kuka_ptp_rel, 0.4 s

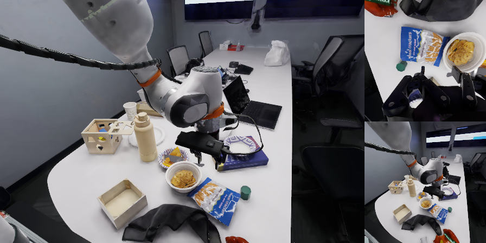R joints -27 23 -3 -128 2 156 -27, 481 -287 174, 5 -4 -100, 9 99 -4, 63. Camera 27 -415 645, 76 38 -53, 42 -91 -5

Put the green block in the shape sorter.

PTP_REL {A1 -3.09, A2 4.83, A3 -0.09, A4 8.56, A5 -0.30, A6 -4.49, A7 -4.30}
GRIP(63.4)
